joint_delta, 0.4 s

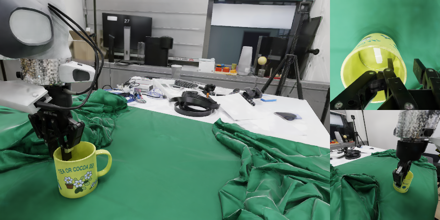R joints 9 10 3 -161 1 172 9, 362 80 81, 0 0 -100, -4 100 0, 35. Camera 88 -293 347, 86 38 -34, 42 -91 6

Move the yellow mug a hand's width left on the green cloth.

R492374508487517387484499
